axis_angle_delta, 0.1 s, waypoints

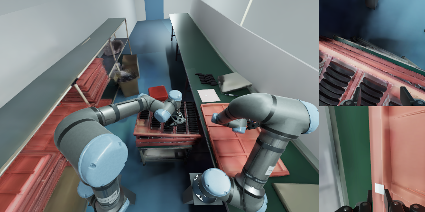R 428 -825 47, 3 -76 -65, 5 66 -75, 20. L 377 -132 127, 0 0 -100, -39 92 0, 59. Camera -110 -53 902, 66 2 -75, -1 -100 -3

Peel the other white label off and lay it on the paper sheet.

right position: -0.1 0.1 -1.0; rotation: -1.00 0.02 -0.06 9.8; gripper: 2.1
left position: 0.0 0.0 0.0; rotation: -0.88 -0.24 -0.42 0.4; gripper: 6.0
